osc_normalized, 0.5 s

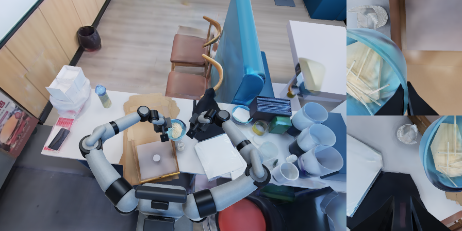R 402 -138 219, 2 18 -98, 50 85 16, 18. L 404 35 160, 2 -16 -99, -26 95 -16, 3. Camera -101 -42 1186, 51 3 -86, 9 -100 1

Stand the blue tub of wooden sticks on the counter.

[0.136, -0.278, -0.069, -0.051, -0.031, -0.354, 0.55, -0.127, 0.431, -0.046, -0.007, 0.007, 0.518, 1.00]
